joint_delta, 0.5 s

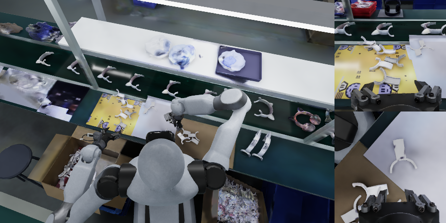R joints -131 -64 75 101 40 -30 -49, 422 -113 59, 0 0 -100, 92 40 0, 40. L joints 105 -44 -56 -128 -48 35 4, 413 315 119, 78 -25 -58, -29 -96 2, 90. Camera -168 -9 1271, 52 -3 -85, -5 -100 0

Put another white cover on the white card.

R555567419564616444598501
